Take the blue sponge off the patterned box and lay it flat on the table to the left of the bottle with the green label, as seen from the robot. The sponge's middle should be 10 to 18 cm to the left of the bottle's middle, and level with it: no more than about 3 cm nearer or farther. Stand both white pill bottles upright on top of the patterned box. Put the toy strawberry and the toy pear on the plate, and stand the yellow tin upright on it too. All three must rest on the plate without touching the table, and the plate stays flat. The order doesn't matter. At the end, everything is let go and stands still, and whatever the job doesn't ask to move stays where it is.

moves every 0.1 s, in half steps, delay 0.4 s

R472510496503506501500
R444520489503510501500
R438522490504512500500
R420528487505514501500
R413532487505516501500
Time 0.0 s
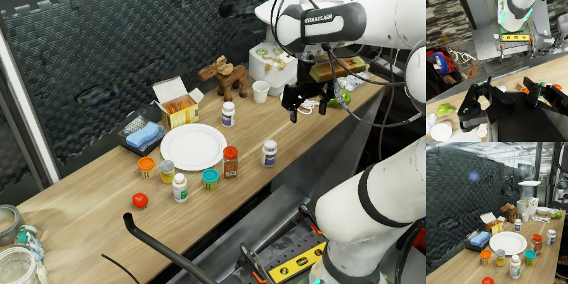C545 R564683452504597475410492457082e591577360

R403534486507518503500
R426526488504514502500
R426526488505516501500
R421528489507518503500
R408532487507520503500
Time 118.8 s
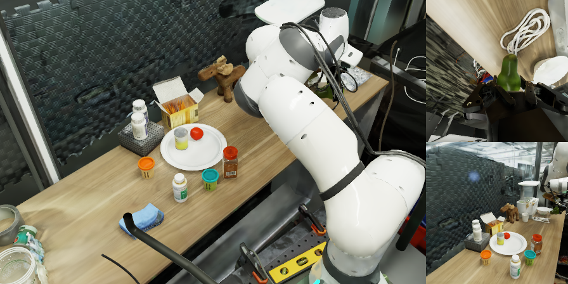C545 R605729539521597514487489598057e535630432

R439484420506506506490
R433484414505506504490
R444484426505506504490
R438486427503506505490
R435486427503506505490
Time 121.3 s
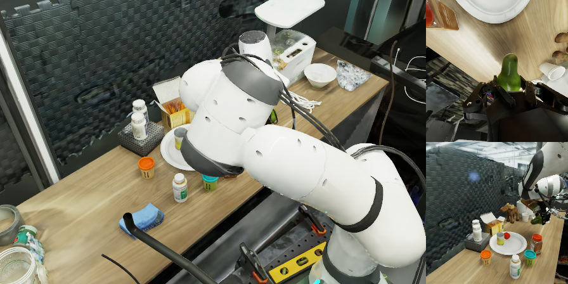C545 R543725502520597517490485598057e509619383

R428486457497506499490
R444486464496506498490
R442486465498506497490
R439488464498506497490
R429488463498506497490
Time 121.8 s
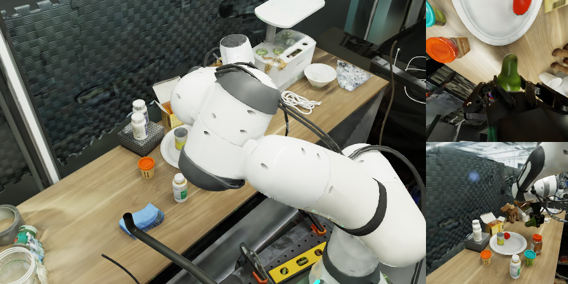C545 R529725496519597516491485599057e508619376

R447488469498504497490
R444490468500504496490
R440492466499506494490
R429494463499506494490
R447496469499506494490
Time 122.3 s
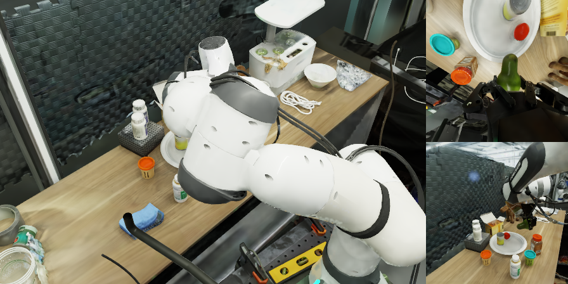C545 R514724491518597516492486599057e508619370

R448514471500504496490
R450534471499506494490
R444548468498506497490
R455562475498506497490
R471566482
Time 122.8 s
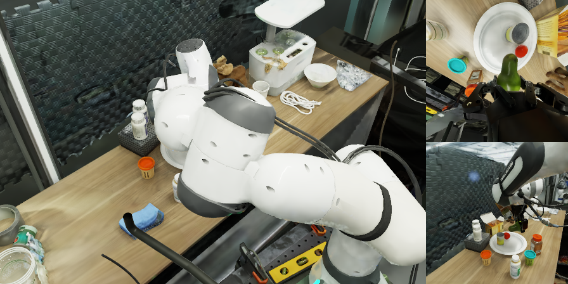C545 R501724486518597516492485599057e507622365

R486562492
R494556501
R495546508
R495528508
R495522508
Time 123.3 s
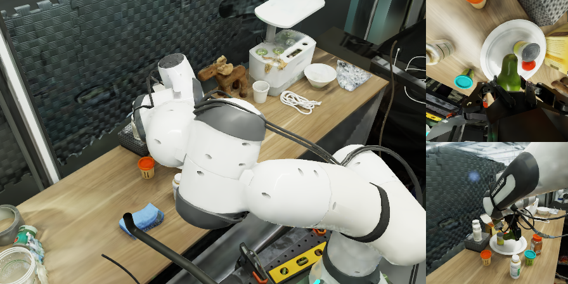C545 R492733481521597514492487599057e505626364

R494520506502504503490
R494520506502504503490
R496522505502504503490
R497522507504504502490
R499520505505504504490
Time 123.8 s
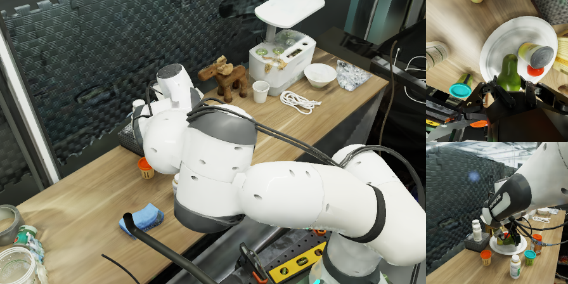C545 R492739481522597514493488599057e503631365

R498520504505504504490
R498514504502504503490
R499510503
R499506505502504503490
R499504505502504503490
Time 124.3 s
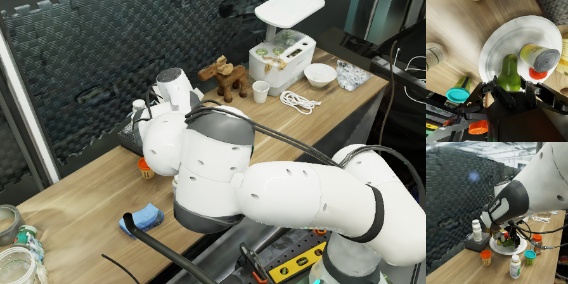C545 R492743481522597514493488599057e502632366

R498502504502504503490
R498504504502504503490
R499502503
R499502503
hold
hold
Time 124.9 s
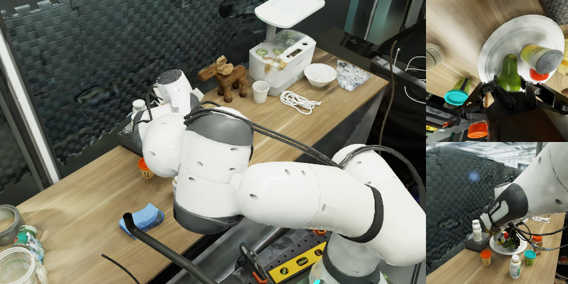C545 R492744481522597514493487599057e502633366

hold
hold
R501500497500500500518
R501498497500500500518
R501498497500500500518
R502498499500500500511
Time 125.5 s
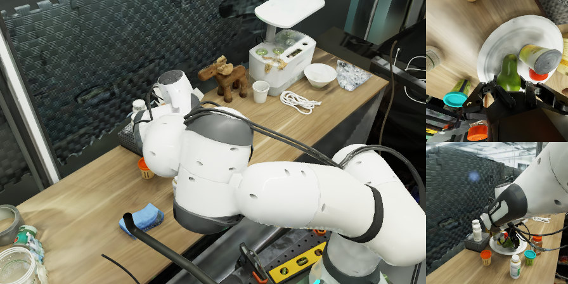C545 R491744482521597514494487599057e502633367

R501464497
R501430497
R507386500
R519354496
R552356502493500500507
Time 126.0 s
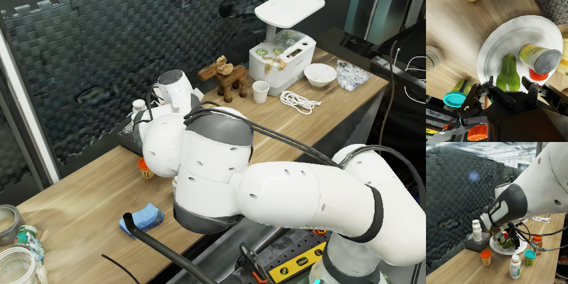C545 R491744482521597514495487599075e502633366

R584372508491500501507
R600406512488500500505
R598434509487498501500
R584456504487496501500
R566466501488496500500
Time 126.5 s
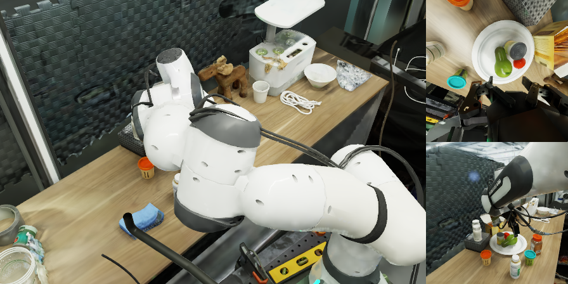C545 R493726488521596519495481598080e504628364

R545474494488496500500
R534476491490494499500
R531478489490494499500
R529478490490494499500
R529478490490494499500
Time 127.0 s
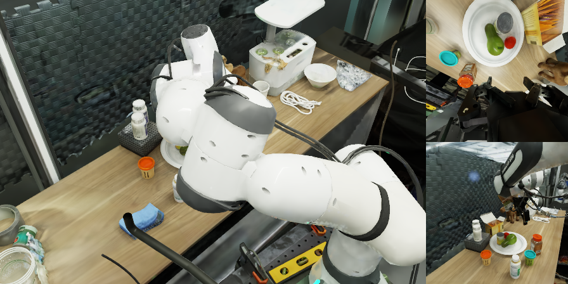C545 R508715494520596518497482598082e507621367

R527478491490496499500
R527480491488496500500
R526480489488496500500
R523480488488494500500
R520482486489494502500
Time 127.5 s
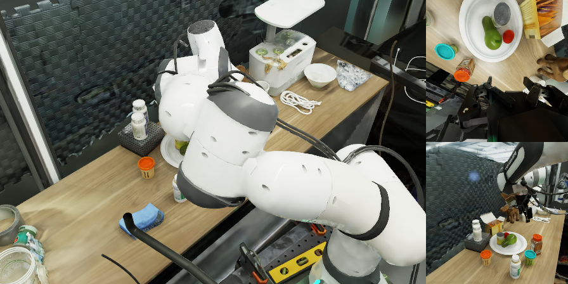C545 R512713496521596518497482598082e507620369

R513484483489494502500
R509486480489496502500
R508488479489496502500
R509488480488496500500
R509488480490496499500
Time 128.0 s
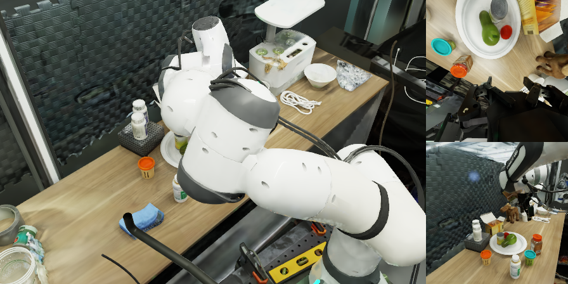C545 R515712497521596518497482598082e508619370

R506490483491496501500
R502492487494496501500
R499496491
R500498496
hold
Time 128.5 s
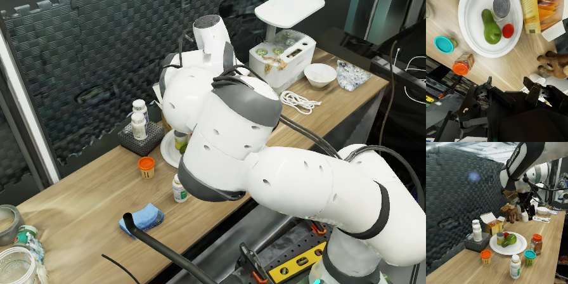C545 R516711496521596516496484599082e508618370

hold
hold
hold
hold
hold
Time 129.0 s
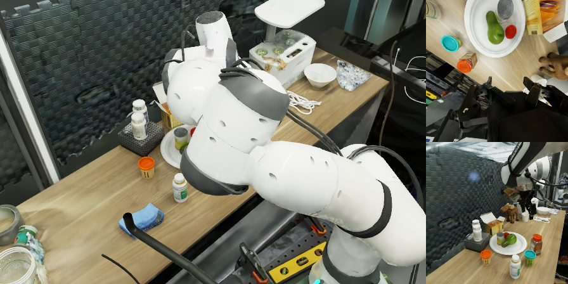C545 R516710495520597514494487599082e510615371

hold
hold
hold
R503502501
R503502501
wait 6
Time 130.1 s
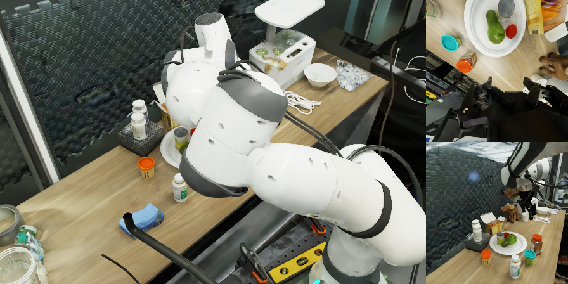C545 R516710495521597514494487599082e510616370

hold
hold
hold
hold
hold
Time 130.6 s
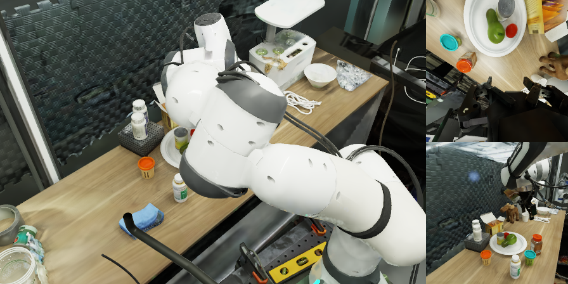C545 R516710495521597514494487599082e509616370

hold
hold
hold
hold
hold
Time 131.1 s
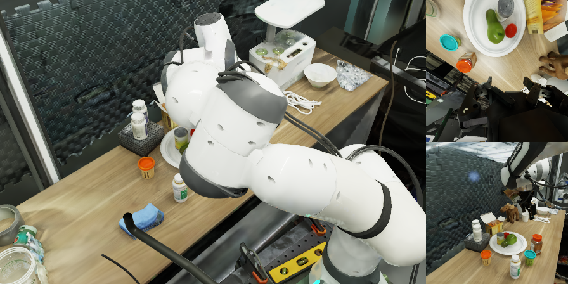C545 R516710495521597514494486599082e510616370

done
